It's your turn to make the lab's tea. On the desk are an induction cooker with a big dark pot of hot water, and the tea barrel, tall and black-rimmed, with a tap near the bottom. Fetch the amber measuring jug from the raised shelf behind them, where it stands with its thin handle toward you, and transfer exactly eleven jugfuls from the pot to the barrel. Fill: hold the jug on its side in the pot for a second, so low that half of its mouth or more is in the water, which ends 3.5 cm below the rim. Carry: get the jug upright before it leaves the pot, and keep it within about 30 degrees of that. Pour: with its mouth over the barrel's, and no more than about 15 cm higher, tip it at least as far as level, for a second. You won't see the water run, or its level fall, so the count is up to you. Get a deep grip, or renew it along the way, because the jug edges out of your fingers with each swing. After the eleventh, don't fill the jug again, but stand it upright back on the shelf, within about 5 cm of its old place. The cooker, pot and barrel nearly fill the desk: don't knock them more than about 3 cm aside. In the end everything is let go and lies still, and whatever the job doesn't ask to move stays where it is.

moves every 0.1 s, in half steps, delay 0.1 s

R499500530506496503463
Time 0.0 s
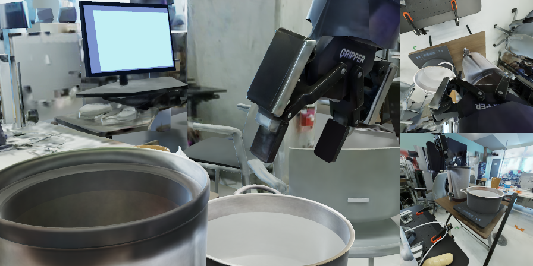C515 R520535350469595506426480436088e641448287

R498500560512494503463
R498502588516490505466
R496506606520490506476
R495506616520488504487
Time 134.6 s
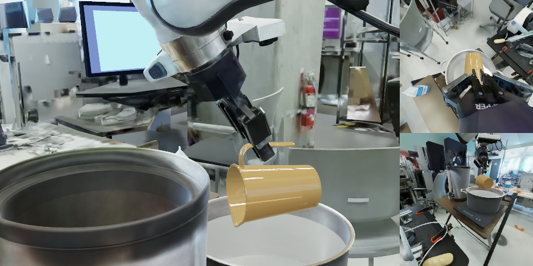C515 R526556422552584515525501403016e588486346

R503580516495522512490
R499588514495522512490
R497576512497518510490
R495568510497518510490
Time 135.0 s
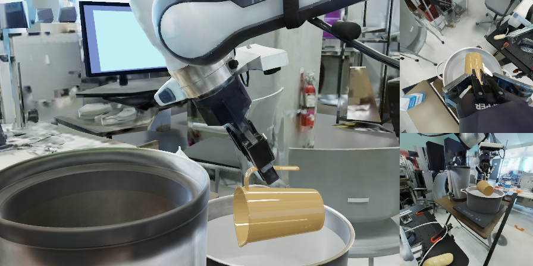C515 R528567424552585510519499402016e588491349

R493558507497516510490
R491552505499514510490
R491548505499514510490
R492542503499512510490
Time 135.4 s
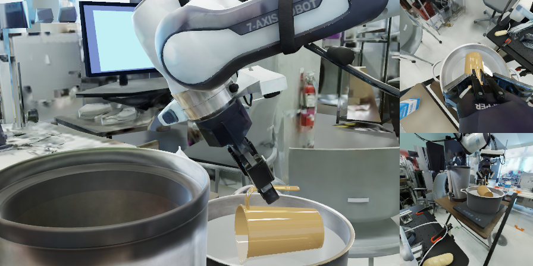C515 R528574425552585508516499401016e587494351

R494536501499512510490
R494532501499512510490
R494530501499512508490
R496530502497512508490
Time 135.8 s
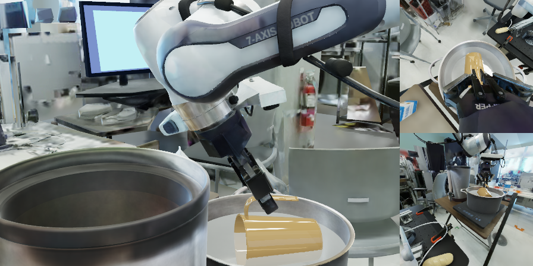C515 R528578426552585507515499401016e587496351

R494530501497512508490
R494524501499512508490
R492518501499510508490
R492514499499510508490
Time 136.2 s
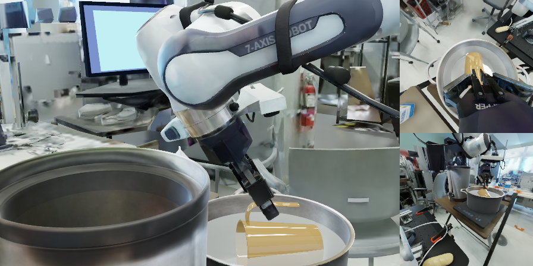C515 R528580426552585505514498401016e586497352

R490510499499510508490
R490510499499510508490
R492510499499508508490
R494510499499506508490
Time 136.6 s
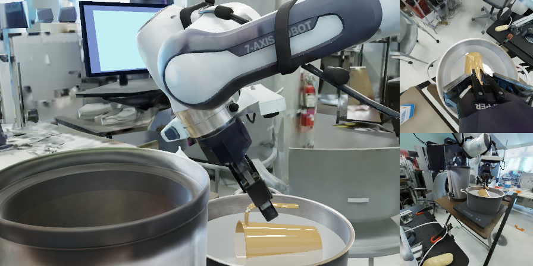C515 R528581426551586504512498401016e586498352

R498508500499504506490
R500504500
hold
R500500496
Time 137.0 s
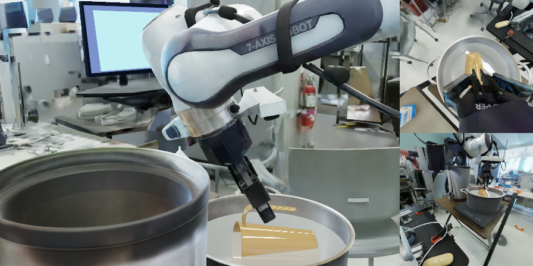C515 R527582426549587503510498400016e587498353

R501500494
R501500494
R502500496
hold
R504498500
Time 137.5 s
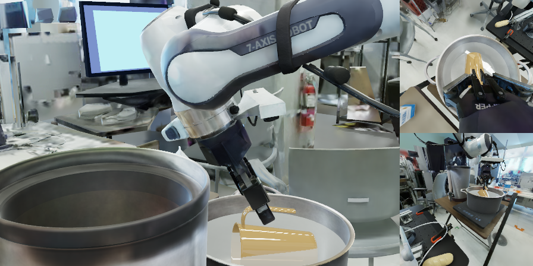C515 R527582426548587503510498401016e587498353

R504496500
R504496500
R502496500
R502494500
R502494500
R502494500
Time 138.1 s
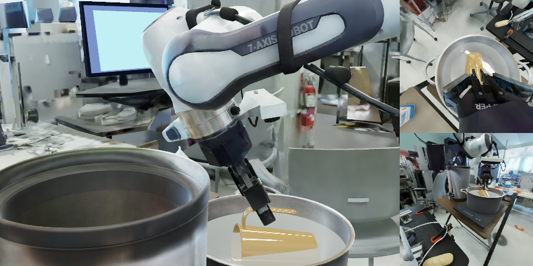C515 R527582426548588503510498401016e587498353

hold
hold
hold
hold
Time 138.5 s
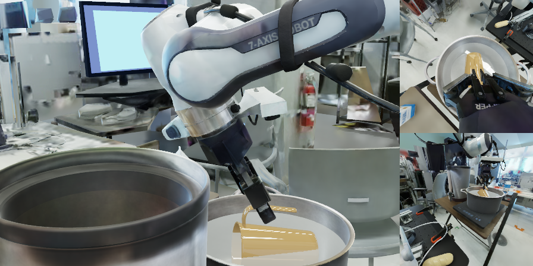C515 R527581425548587503510498401016e588496353

hold
R508494503501500516490
R514486503499500532490
R524480498496500546490
R537472491493500552490
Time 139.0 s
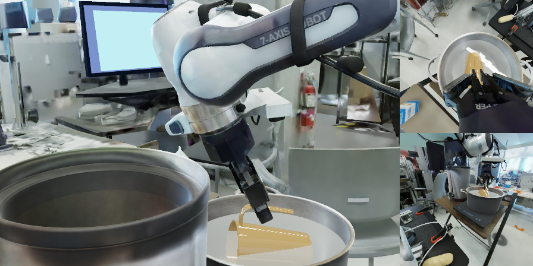C515 R526582428537593504511500401016e595491353

R544472484491498553490
R542478478491494553490
R538484475493494552490
R534490477495492554490
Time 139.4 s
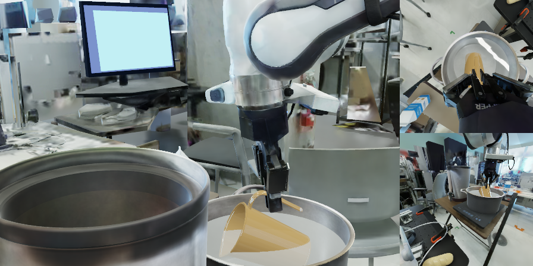C515 R531578428508600500509499400016e612477353

R528492480495492554490
R525492486495492554490
R521494492495492556490
R516494495497492556490
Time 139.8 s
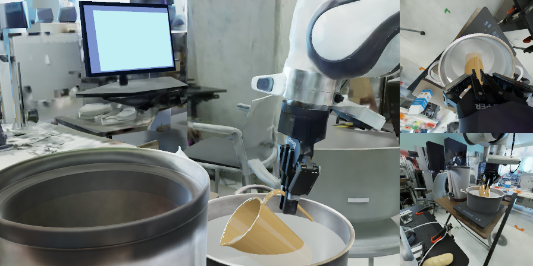C515 R536579426481598496510498401016e626470350

R510496499499494558490
R506496501499494558490
R494480499498494560490
R484466501498494562490
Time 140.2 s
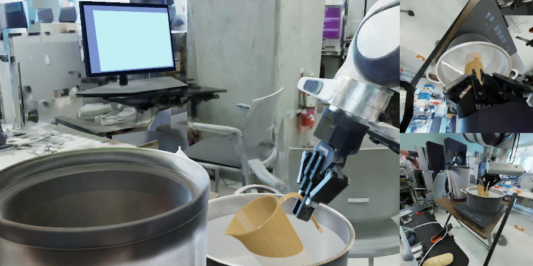C515 R540581423457590494511498401016e640469349

R468428495498494566490
R459394490498494568490
R449360487498490560490
R445340487499488552490
